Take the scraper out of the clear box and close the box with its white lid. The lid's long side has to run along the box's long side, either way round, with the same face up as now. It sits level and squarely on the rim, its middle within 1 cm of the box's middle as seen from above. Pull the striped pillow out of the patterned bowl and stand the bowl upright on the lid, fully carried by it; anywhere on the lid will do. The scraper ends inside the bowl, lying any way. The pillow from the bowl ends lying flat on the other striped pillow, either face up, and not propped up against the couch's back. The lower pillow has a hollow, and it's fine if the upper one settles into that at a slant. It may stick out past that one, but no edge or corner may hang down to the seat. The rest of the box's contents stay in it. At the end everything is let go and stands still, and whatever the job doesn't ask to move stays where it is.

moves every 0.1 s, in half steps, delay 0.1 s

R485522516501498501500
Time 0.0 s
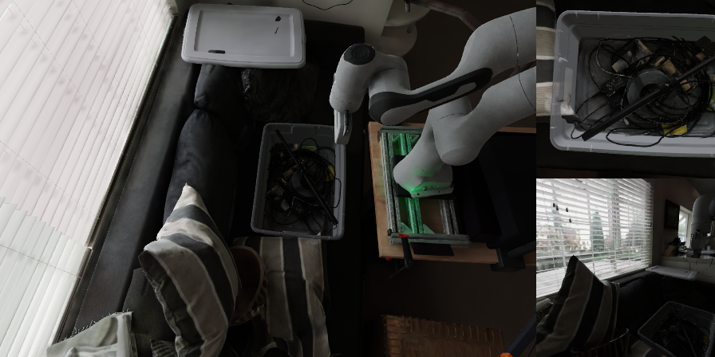C563 R551720406499600500507500600078e665635398

R469546531501494501500
R448578555501490501500
R437590564503488503500
R432590570504488504500
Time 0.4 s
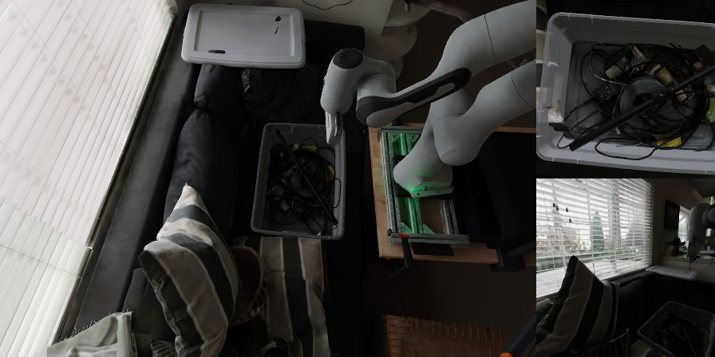C563 R544731414498600501502499600078e653632400

R434590567503490503500
R433588566503490503500
R433590566503488503500
R436592566503488503500
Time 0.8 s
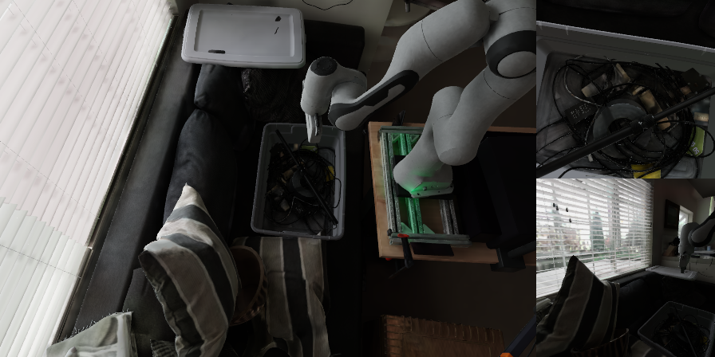C563 R531750427496600503494497600078e626630404

R440594567503488503500
R446596567504486504500
R453600565504486504500
R465606563503488503500
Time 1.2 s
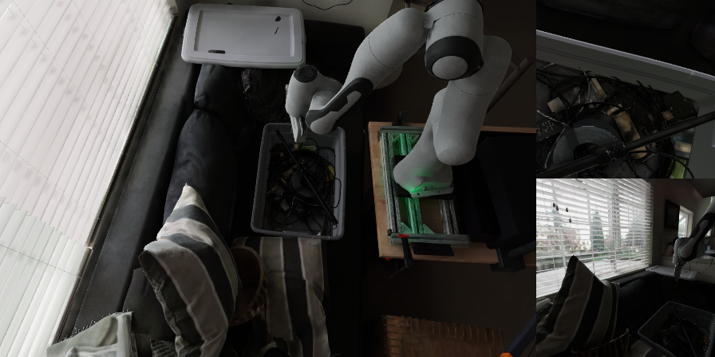C563 R520769441493600506485493599078e600638410

R471608563502488504500
R481612561502486504500
R485612559503486505500
R496614558504486504500
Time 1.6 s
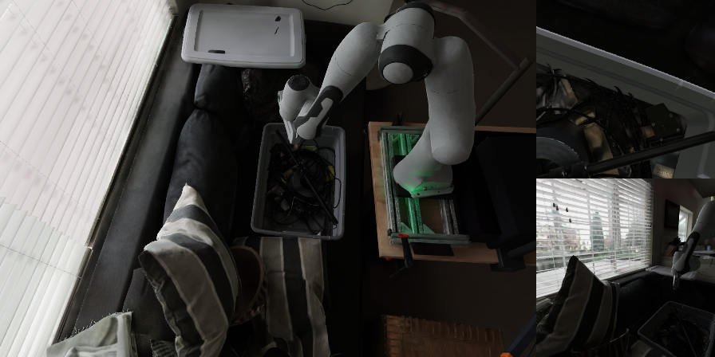C563 R516792454491599507476491597078e581653420

R500614554504484504500
R506616553503486503500
R505616555503486505500
R506616556503486505500
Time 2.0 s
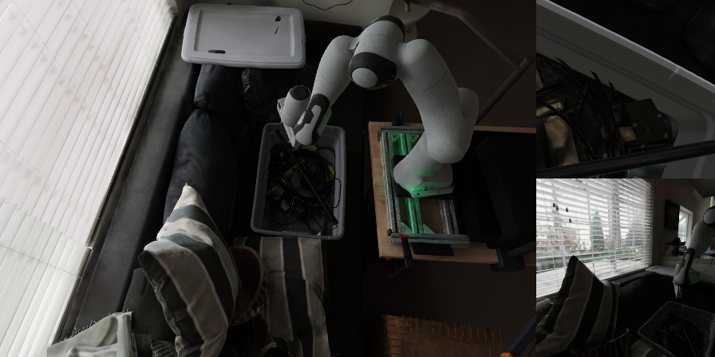C563 R517816465488599509466487593078e571672433

R506616553503486505500
R500568533503490503500
R493520510
R493486493
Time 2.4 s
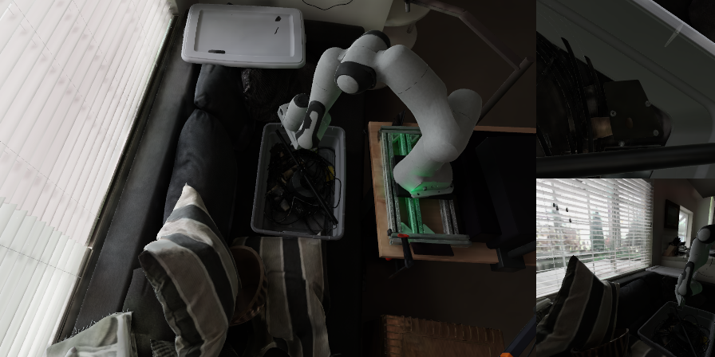C563 R519834474484598510459484590078e568690443

R500492494
R506504500
hold
hold
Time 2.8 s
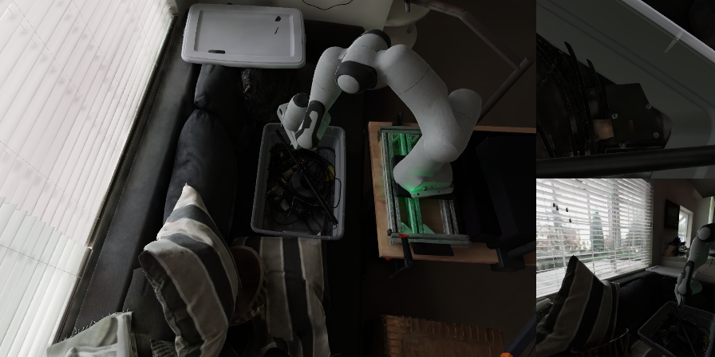C563 R519833473484598510459484590078e568689443

hold
hold
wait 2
R492522500
R484542499
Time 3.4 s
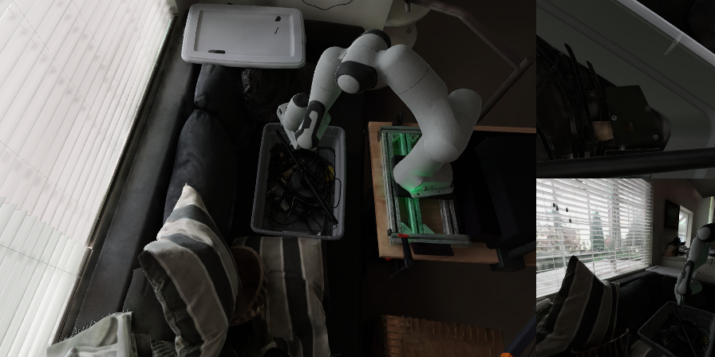C563 R518833473484598510459484590078e568690442

R470574500
R463586499
R463588502
R466586505
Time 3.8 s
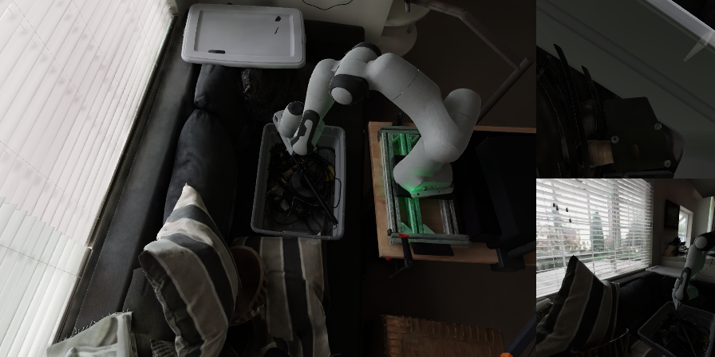C563 R513847473484598510458485590078e565703442

R476580508
R482578511
R486568509
R486562509
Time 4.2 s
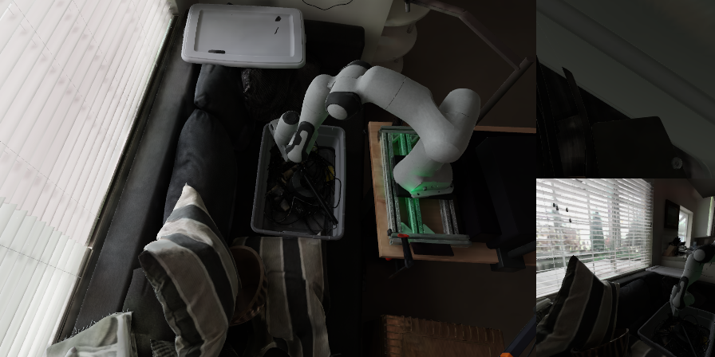C563 R509863473485598510458484590078e565720441

R489544509
R492532506
R497514503
R497506500
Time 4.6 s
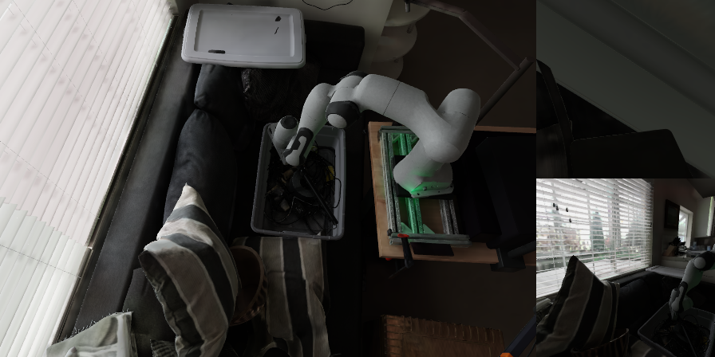C563 R507871475485598510458484590078e566730441

hold
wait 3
R501502501499500501494
R500500500499500501494
R500500500500498500489
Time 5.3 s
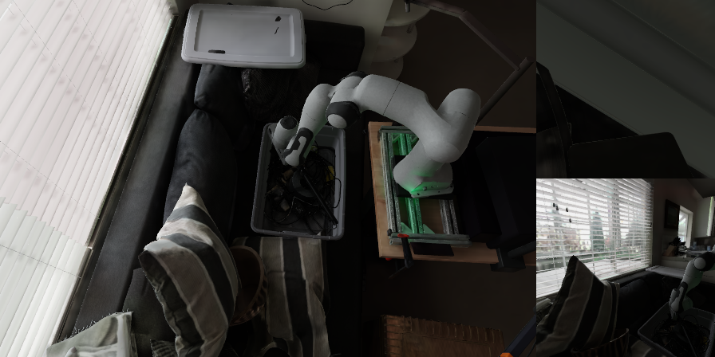C563 R507872475484598510459485590070e567731441

R500500500500500500489
R500500500500500500489
R501500501500500500489
R500500500500500500489
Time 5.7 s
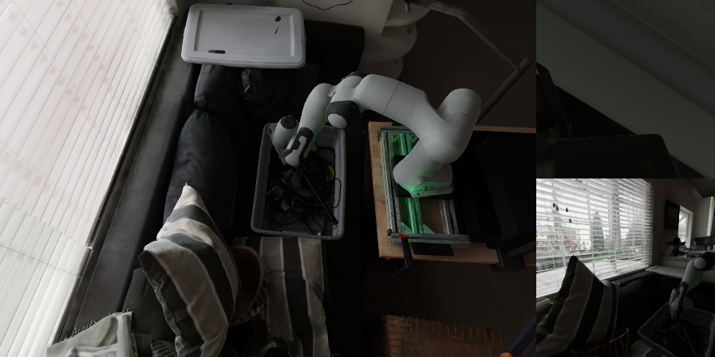C563 R507872475484598510459484590050e567731441

R500500500500500500489
R500500500500500500489
R500500500500500500489
R500500500500500500489
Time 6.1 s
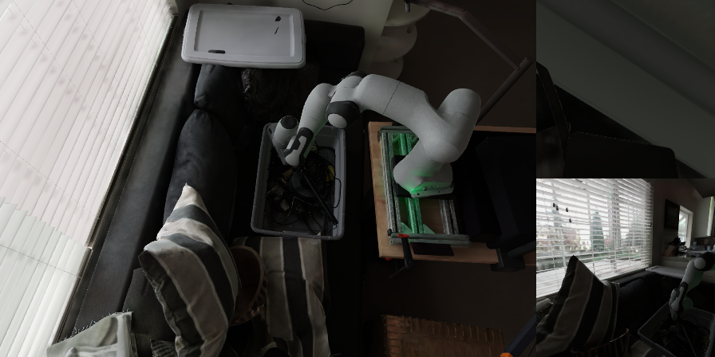C563 R507872475484598510458484590036e567731441

R500500500500500500494
R500500500500500500494
R501492496500500500494
R501482493500500500504
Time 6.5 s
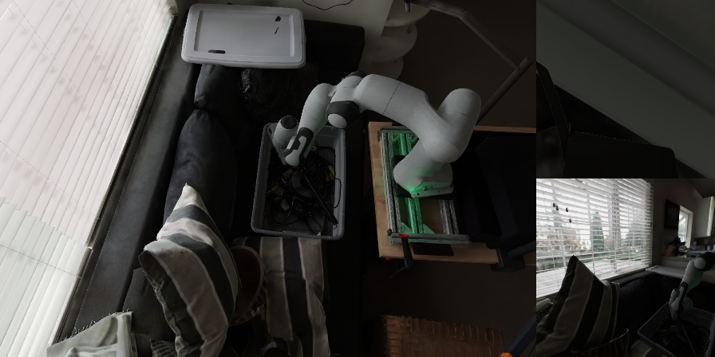C563 R507872475484598510458484590036e567730441

R493470481
R486462471
R483456456500496500500
R485452451500490500500
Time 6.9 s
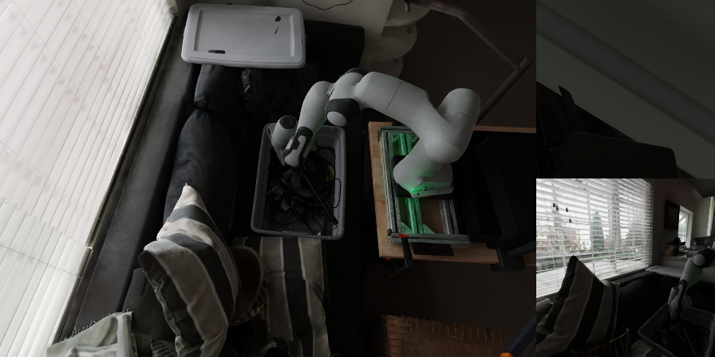C563 R505866470484598509458485589036e564724439

R493426456500488500500
R499406465500488500500
R510378480
R518370489
